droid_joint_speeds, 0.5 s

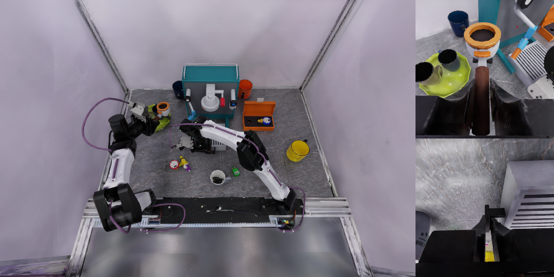R joints 54 138 122 -76 1 -35, 270 35 40, -1 -3 -100, 100 0 -1, 7. L joints 16 66 41 3 44 14, 351 286 205, 83 -49 -26, -50 -86 4, 22. Camera -171 29 951, 50 1 -87, 0 -100 -1

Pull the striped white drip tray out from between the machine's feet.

[0.03, -0.36, -0.39, 0.04, 0.00, -0.06, 1.00, 0.00, 0.00, 0.00, 0.00, 0.00, 0.00, 1.00]
